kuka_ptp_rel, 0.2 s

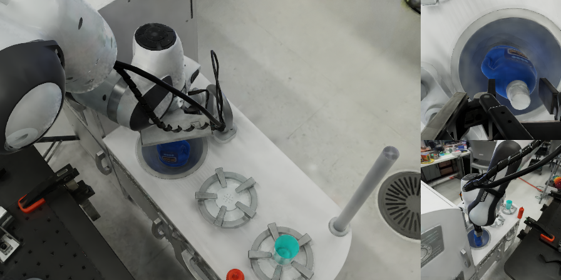R joints 18 73 1 -88 -4 160 -42, 583 208 58, 0 0 -100, -90 43 0, 50. Camera 323 -274 1052, 29 37 -88, 79 -61 0

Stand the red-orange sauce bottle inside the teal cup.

PTP_REL {A1 -0.23, A2 -4.02, A3 0.00, A4 -3.85, A5 0.03, A6 -0.19, A7 0.01}
GRIP(69.3)
